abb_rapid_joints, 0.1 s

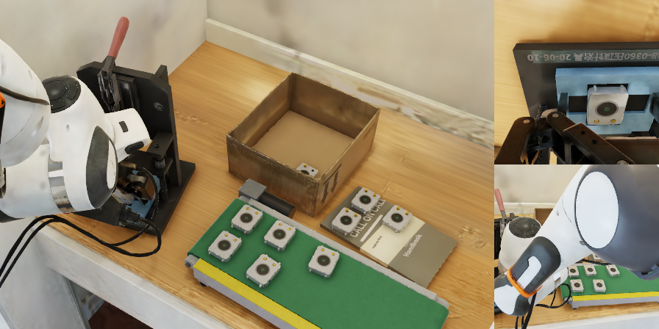R joints 10 32 8 -124 -26 172 24, 587 228 43, 28 11 -96, -32 95 2, 81. Camera 149 -369 899, 54 40 -74, 59 -81 0
MoveAbsJ [10.0,32.2,7.9,-123.6,-26.1,172.0,23.8], vmax, fine, tool0;
g_MoveTo 81.1;

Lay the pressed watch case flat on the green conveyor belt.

MoveAbsJ [11.1,31.1,6.8,-123.9,-26.2,171.9,24.1], vmax, fine, tool0;
g_MoveTo 81.6;
